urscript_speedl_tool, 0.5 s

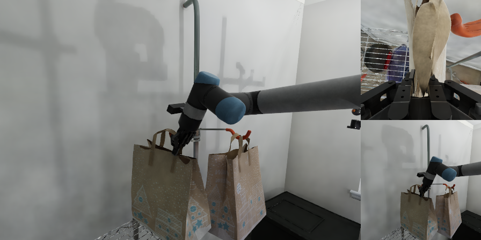R -8 249 761, -33 91 25, 60 0 80, 14. Camera 596, 0 17 98, 100 -1 0

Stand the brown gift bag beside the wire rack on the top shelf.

speedl(in_tool([0.000, -0.009, -0.002, 0.00, 0.00, 0.00]), a=5)
rq_move(254)
